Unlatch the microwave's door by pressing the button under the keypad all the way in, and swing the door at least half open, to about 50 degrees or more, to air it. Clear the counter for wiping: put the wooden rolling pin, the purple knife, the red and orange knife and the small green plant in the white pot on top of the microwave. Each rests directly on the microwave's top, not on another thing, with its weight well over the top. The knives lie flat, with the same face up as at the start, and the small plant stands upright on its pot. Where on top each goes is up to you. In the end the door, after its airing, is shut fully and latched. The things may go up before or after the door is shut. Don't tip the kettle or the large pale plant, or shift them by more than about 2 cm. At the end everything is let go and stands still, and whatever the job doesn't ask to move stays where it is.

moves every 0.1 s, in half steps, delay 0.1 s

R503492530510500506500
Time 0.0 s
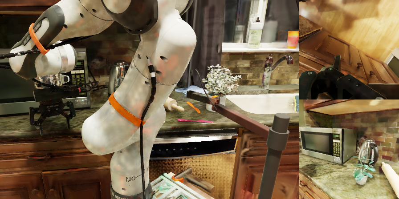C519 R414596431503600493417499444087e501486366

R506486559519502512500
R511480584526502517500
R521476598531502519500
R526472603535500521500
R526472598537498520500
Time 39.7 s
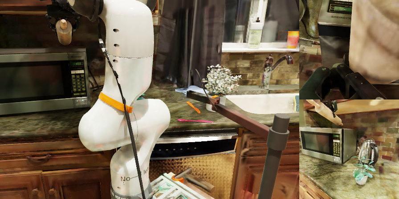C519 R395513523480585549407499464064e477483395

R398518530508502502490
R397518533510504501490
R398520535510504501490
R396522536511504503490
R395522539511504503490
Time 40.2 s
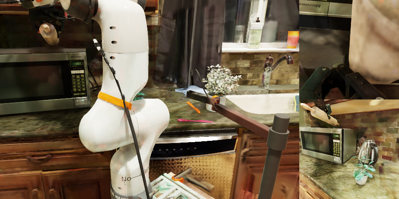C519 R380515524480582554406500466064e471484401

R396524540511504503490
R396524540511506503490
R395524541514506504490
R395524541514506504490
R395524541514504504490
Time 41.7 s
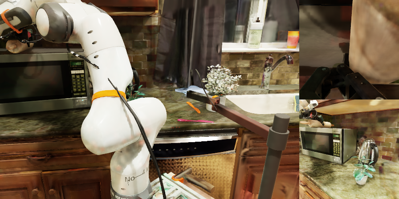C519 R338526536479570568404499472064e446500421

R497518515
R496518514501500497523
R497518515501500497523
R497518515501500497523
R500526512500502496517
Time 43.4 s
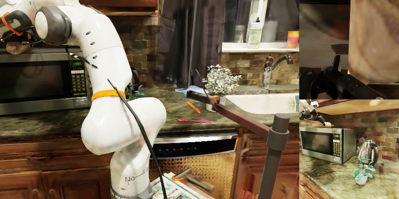C519 R337527537480570569404500473087e445501421

R528432427
R533422421
R538414417
R538412414
R532438431
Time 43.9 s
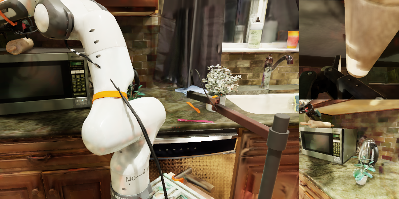C519 R339515528481569570404500474087e448497416

R525466451
R517490470
R513502479
R510504481
R509498483
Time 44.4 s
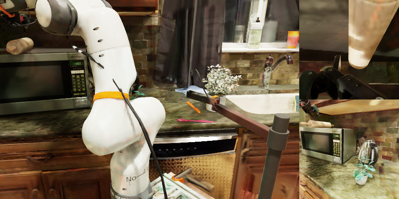C519 R342510523482569570403501474087e451494412

R507494484
R504496491
R502498496
hold
R496502505
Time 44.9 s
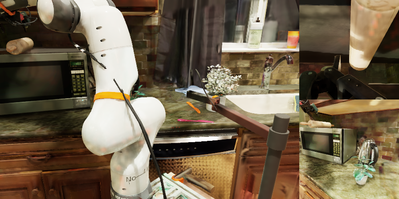C519 R343509520481570569404500474087e453492411

R494500506
R494498506
R491498505
R493498504
R493500504
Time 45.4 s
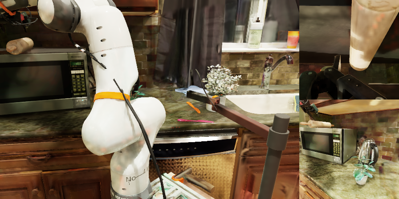C519 R343509520481570569404500473087e453492411

R496500505
R496502505
R496502505
R498500504
R498500504
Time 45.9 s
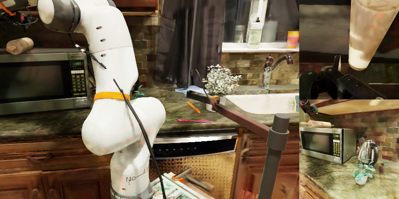C519 R343509521480570569404500473087e453492411

hold
R498496501
R498496501
R529500498500506500500
R559504494500514500500
R586510490500520500500
R610512483500524500494
R622514477500528500494
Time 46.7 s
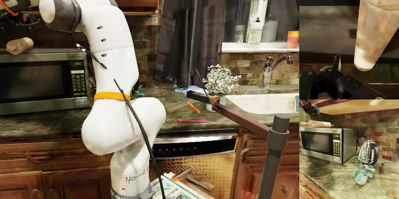C519 R349510522483571569403499477086e456491409

R628516471499530498495
R632518469501530497500
R635520470501532497500
R637522470501532497500
R637522470501532497494
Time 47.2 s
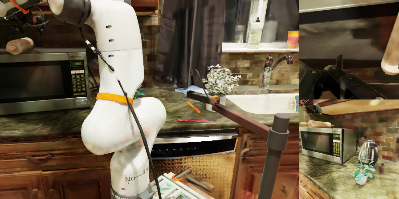C519 R366512520492572569400498490081e465486402

R639522469502532496494
R636522469502532496500
R636524469502532496500
R635524470501532497500
R636524471501532497500
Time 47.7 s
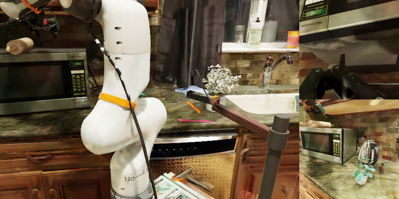C519 R385515518502573568400499505074e473483395

R634524472501532497494
R633524471502532496494
R631524472502532496495
R630526470502530496500
R630526470501530497500
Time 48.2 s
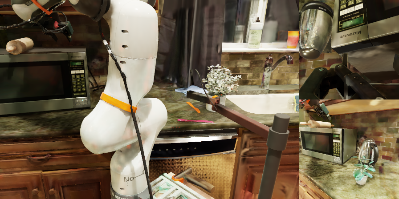C519 R402519516512575565402499518068e480482390

R630526470501530497500
R630528470502532499494
R630528470502532499494
R627530469502530499495
R626530470501530497500
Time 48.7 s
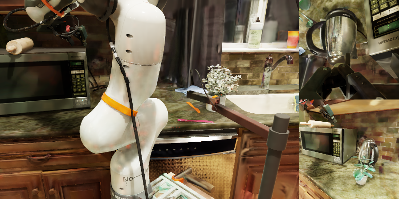C519 R420524514520577561405499532062e486482384

R626532470501530497500
R625532468501530497500
R623534469502530499493
R623536469502530499493
R622536468502530499495
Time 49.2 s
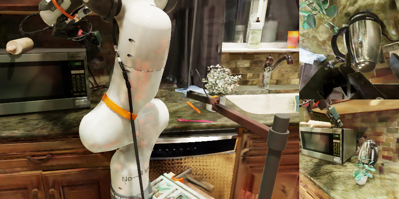C519 R438529512528579555411500545057e490482378

R621538466501530497500
R619538467501530497500
R616540466501528497500
R617540468502528499493
R616540466502528499493
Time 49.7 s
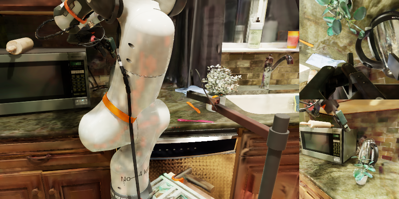C519 R457537510534581548419500558052e494483373

R615540467502528499495
R613542468500528500500
R611542469500528500500
R609542470500528500500
R609542468503528501493
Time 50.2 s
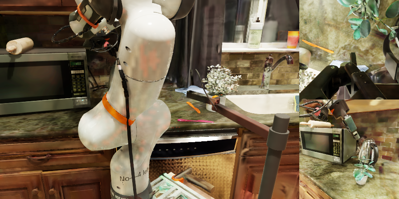C519 R474543507539583541427501568047e496484370

R607542469503528501493
R605542470503526501494
R602548472505528497500
R598552474507530496500
R594558474509530495500
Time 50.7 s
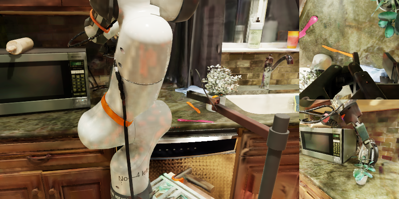C519 R491551504543584532438502578040e497485368

R590560476509532495500
R591562478509534492500
R588564480508534491500
R587566483508534491500
R588568485507536489500
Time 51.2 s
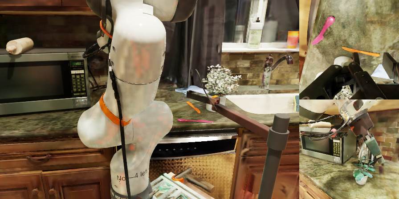C519 R508561500551583524456502590040e495484369

R589568486509536488500
R587568487509536488500
R587568487507536489500
R586568486506536487500
R586568486506534487500
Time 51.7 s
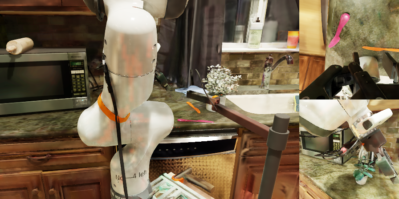C519 R522572498558580514474502596040e492483375

R587568487506534487500
R585566488506534487500
R581560489506534485500
R572552494506530485500
R564542498506526487500
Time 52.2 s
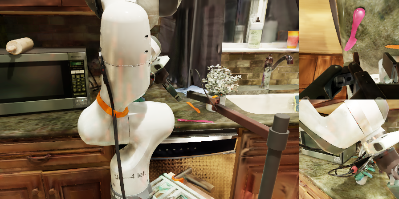C519 R536584495564577502494502600040e490482385

R547526501506518490500
R540520502506514490500
R538514502506512490500
R537514500506512490500
R534514499504510491500
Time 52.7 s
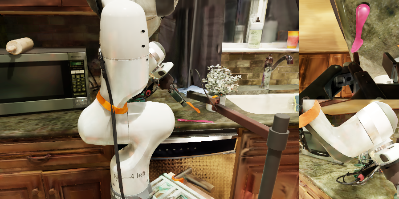C519 R542589495566575495505502600040e489482393

R532512500504510491500
R530510499504510491500
R530510499506510490500
R530510499506508490500
R525506500504506491500
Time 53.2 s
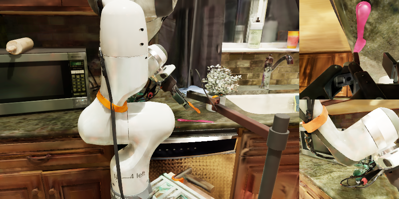C519 R546592494567574491510502599040e489483397

R521502500505504493500
R516500500505504493500
R515498498505502493500
R515498498505502493500
R515496498506502494500
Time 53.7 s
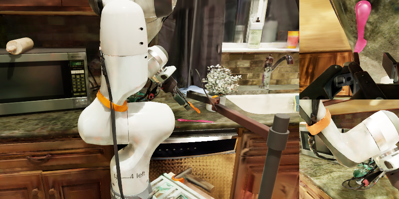C519 R547593494567573491511502599040e489483399

R511498499504502495500
R505500497
hold
R498502497
R498504497
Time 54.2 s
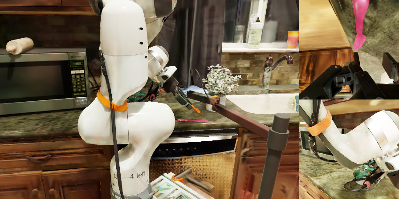C519 R549592495569572491512500599040e489483399

R496502498
hold
hold
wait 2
R488526491500494500500
R478552485500488500500
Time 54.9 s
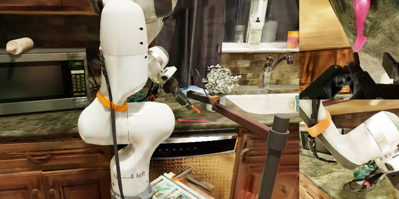C519 R548593494569572492512500599040e489483399

R472566479500486500500
R486568480500490500500
R502560487
R510546497
R513536502
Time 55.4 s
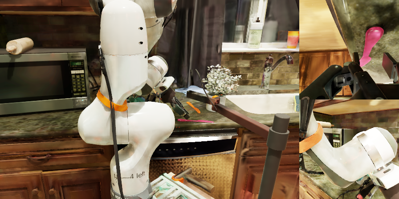C519 R545604491569572497505500600040e489483400

R509528504
R509524504
R507516505
R509510504
R508510502500500500460
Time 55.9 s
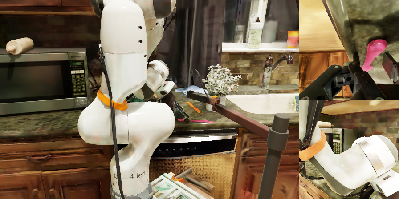C519 R546608491569572497505500600040e489484403

R508510502500500500460
R506510503498502501463
R505512502498502501473
R505512502498502501483
R504512502498502501485
